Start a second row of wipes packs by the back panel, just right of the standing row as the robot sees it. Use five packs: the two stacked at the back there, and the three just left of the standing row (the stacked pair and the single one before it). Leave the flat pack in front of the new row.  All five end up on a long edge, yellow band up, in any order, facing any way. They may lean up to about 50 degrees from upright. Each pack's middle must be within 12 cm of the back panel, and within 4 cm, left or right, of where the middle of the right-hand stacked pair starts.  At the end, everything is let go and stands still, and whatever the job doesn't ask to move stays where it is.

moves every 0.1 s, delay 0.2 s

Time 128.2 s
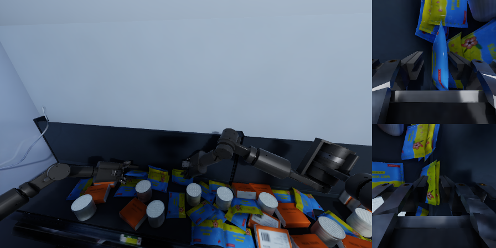C526 R494637380459577549510451587022e598580319 L425651390565556551491573432045e345609279 E500526

L500501501498497503500
L500500502496495505500
L500500503497496507500
L501501502497495507500
L501500502496495507500
L501500502496495507500
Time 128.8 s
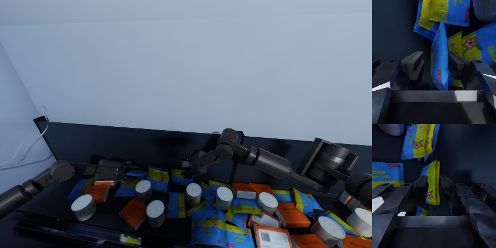C526 R494637380459577549510451587022e598580319 L425652390557563552491568427045e346607282 E500526

L500500502496495507500
L500500502496495507500
L500499502497497505495
L500499502497499502495
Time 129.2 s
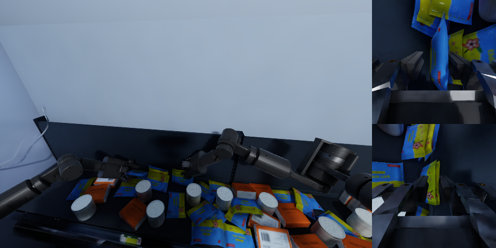C526 R494637380459577549510451587022e598580319 L425652391546572552491562422045e349606287 E500526

L501499502496500501492
L501499501496500502492
L501499501496499502492
L500499502496499501492
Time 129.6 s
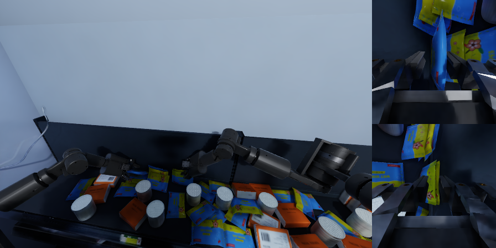C526 R494637380459577549510451587022e598580319 L426651392542576549489558419035e352603292 E500526

L500499502497499501492
L500500501497499501492
L500498500498500501492
L499496499499500500492
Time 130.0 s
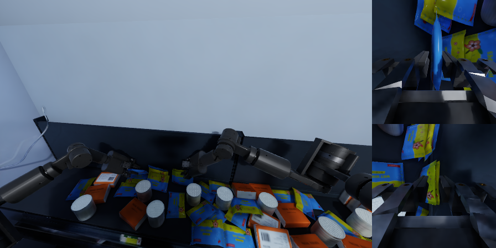C526 R494637380459577549510451587022e598580319 L425651392540580545489552415020e354601296 E500526

L499496499500500500493
L499496498500500500495
L498492497500500500495
L497488496500500500495
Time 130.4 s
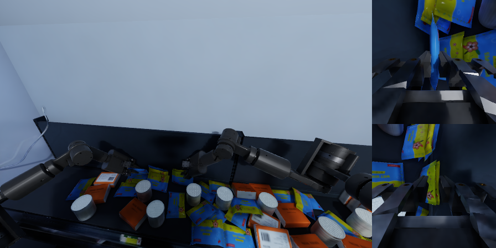C526 R494637380459577549510451587022e598580319 L426649392540581543489551415010e354599297 E500526

L498492497500500500495
L498493497500500500495
L497489496500500500495
L498492498500500500495
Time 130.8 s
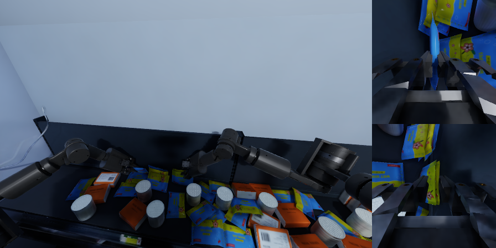C526 R494637380459577549510451587022e598580319 L425646390540581543488551415007e353598297 E500526

L499498500500500500506
hold
hold
hold
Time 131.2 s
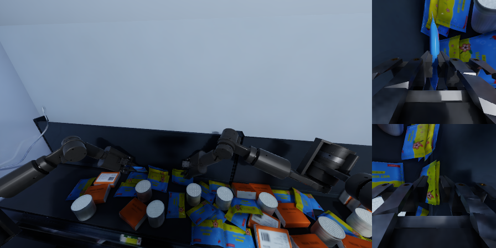C526 R494637380459577549510451587022e598580319 L425643390540581543488551415007e352596297 E500526

R500495499498502504505 L500494499
R500491497496503508505 L499488498
R500490497495503509500 L498487498
R500493498496502506500 L499492498
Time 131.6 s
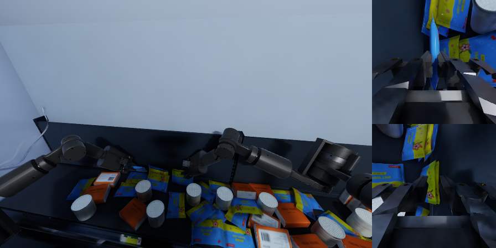C526 R495636380457576548514453587024e599580319 L424642389540581543488551415007e352596297 E500526

R500493498496502506500 L499491498
R499491496495502508500 L499488497
R500490496495503509500 L499487497
R500494498497502506500 L500492498
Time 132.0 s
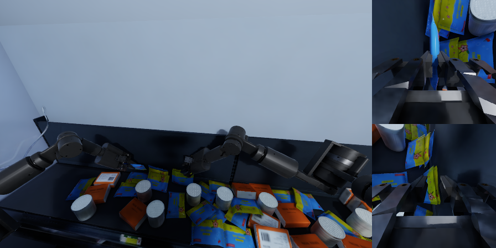C526 R495631378449574544523462590025e604581318 L424636388540581543488551415007e351593298 E500526

R500494498497502506500 L500492498
R499490496495503509500 L500489496
R500490497495503509500 L500487496
R500494498497502506500 L500491498
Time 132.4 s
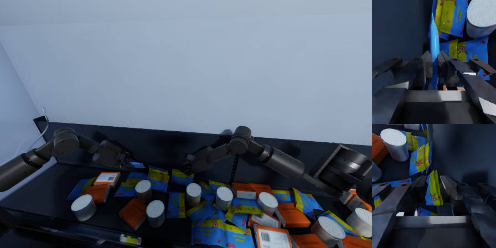C526 R494628377443571542529469591025e608583317 L424632387540581543488551415007e351591298 E500526

R500493497496502507505 L500492497496499496500
R499489495494503510505 L501490495492497492500
R499490496495503509500 L502490495492498492500
R499490496495503509500 L502490496492498492500e498490502
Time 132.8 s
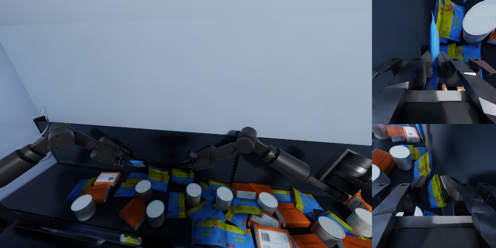C526 R494624376437566540536480591027e612586316 L424628385543581540492548413007e350589299 E500526

R499488495494503511500 L502488495491498491500e498490502
R499490496495503510500e506514493 L503489495493498492500
R498490496495503509500e505515493 L502491495492498492500
R498489494494503510500 L503490494491498491500
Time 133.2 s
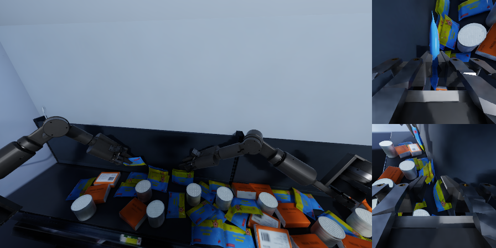C526 R494618373428558537543495590029e616590313 L425622383552579532501537407007e350585300 E500526

R499490495494503510500 L504490494492498492500
R498491495494503510505 L503491494492498492500
R497489494494503511505 L503490494491498490500
R498491495495503509500 L503491495492498492500
